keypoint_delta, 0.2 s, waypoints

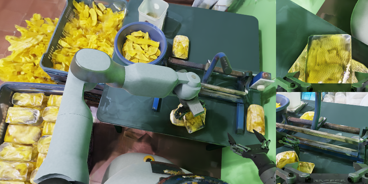R 405 812 119, -12 58 80, 99 3 12, 103. L 255 966 218, 27 95 -15, -90 19 -39, 103. Camera 1027, 0 94 33, 100 0 0

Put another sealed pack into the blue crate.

L499506497537492516463508483
